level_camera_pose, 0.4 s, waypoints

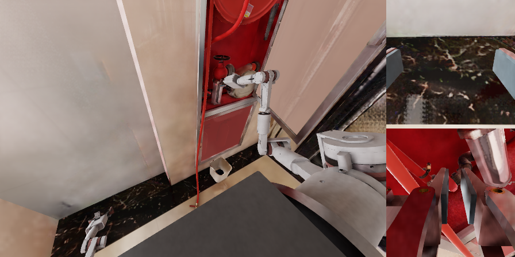R 181 313 793, -30 42 85, 88 48 7, 12. L -634 1037 274, -36 68 64, 88 2 47, 78. Base. Head -29 41. Camera 1452, 0 66 75, 100 0 0
R545578448470542585588548507012 L341759318464568564588502547078 B500500500 E500500

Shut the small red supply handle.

R542584449465551579593529522005
